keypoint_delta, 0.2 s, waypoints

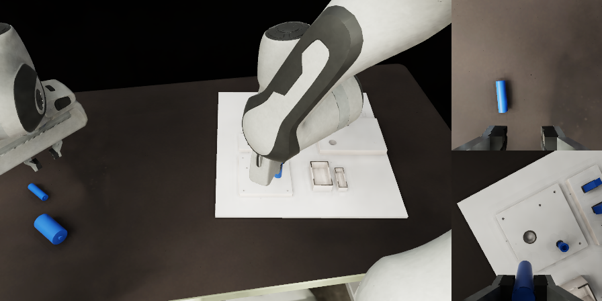R 103 618 541, 4 100 -3, 46 0 89, 15. L -354 623 554, 0 100 -1, 69 0 72, 28. Camera 716, 0 73 68, 100 0 0

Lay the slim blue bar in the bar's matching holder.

R479517518510500513496500486 L469516486501500506499500495
